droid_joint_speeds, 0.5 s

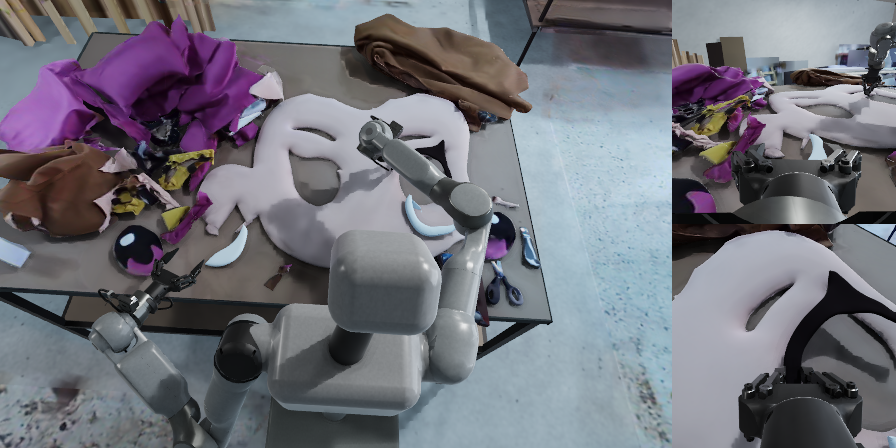R joints 35 74 -76 56 158 -5 78, 729 -168 54, 41 -33 -85, -62 -79 1, 24. L joints 93 -70 -103 -117 -24 30 77, 289 457 119, 90 -36 -25, -37 -93 2, 89. Camera -178 27 1196, 49 1 -87, 5 -100 2

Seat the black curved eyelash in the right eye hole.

[-0.13, 0.07, 0.19, -0.20, -0.14, -0.03, 0.08, 1.00, 0.00, 0.00, 0.00, 0.00, 0.00, 0.00, 0.00, 0.00]
